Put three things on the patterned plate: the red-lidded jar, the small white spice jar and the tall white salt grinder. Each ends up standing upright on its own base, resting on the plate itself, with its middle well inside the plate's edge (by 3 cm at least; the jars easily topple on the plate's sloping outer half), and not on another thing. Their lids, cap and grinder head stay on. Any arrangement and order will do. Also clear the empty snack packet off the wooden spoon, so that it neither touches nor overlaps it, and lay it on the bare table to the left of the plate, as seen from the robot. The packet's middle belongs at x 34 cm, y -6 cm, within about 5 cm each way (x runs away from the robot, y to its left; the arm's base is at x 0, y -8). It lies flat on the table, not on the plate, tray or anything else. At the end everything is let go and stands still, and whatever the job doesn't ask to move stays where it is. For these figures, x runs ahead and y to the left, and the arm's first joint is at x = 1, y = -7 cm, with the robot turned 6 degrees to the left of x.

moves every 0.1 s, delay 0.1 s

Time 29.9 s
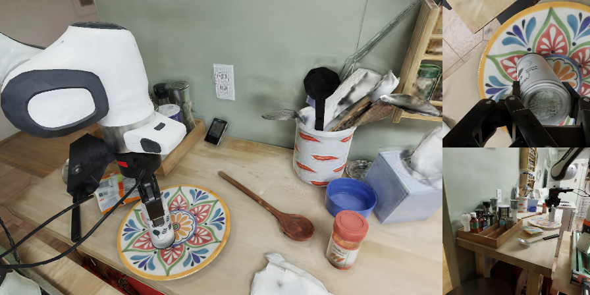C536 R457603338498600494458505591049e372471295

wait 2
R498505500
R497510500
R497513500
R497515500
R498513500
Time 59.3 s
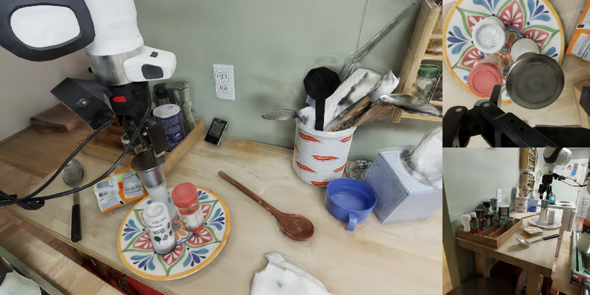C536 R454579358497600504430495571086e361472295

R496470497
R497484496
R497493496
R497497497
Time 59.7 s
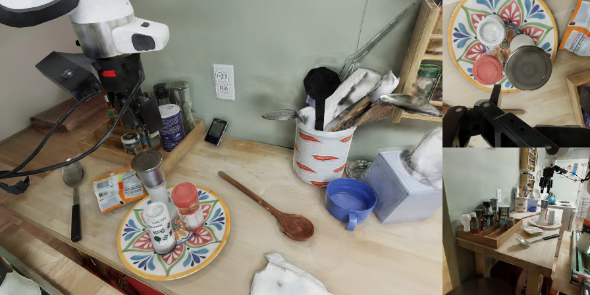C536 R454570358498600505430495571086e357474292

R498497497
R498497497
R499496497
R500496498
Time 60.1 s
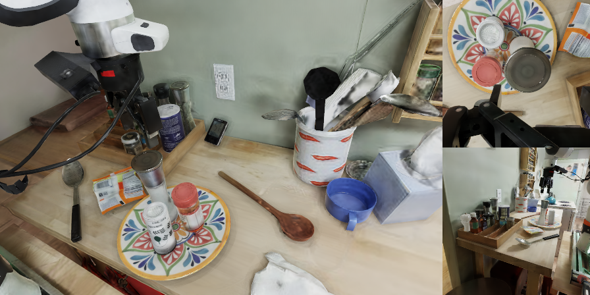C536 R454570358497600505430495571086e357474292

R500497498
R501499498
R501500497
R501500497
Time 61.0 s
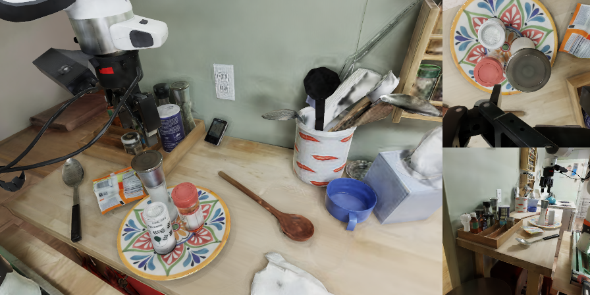C536 R454569357497600504430495571086e357474292

hold
hold
hold
hold
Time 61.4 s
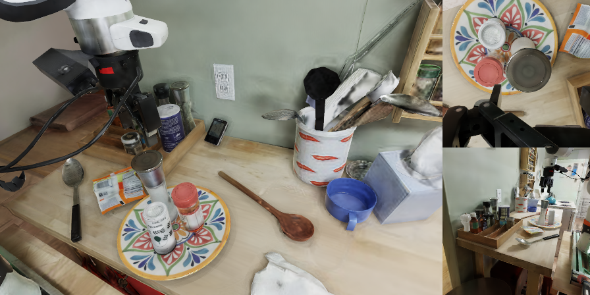C536 R454569357497600503430496571086e357474292

hold
hold
hold
hold
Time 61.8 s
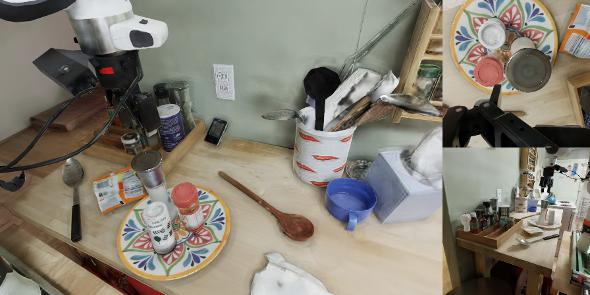C536 R454569357497600503430496571086e357474292

hold
hold
hold
hold
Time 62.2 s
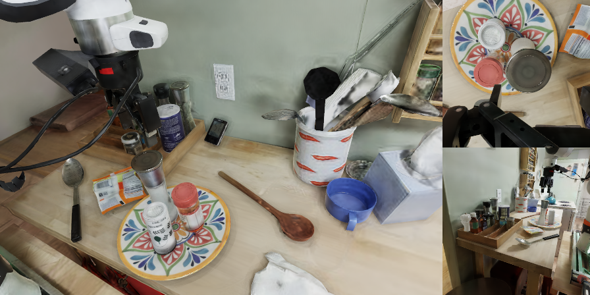C536 R454569357497600503430496571086e357474292

done
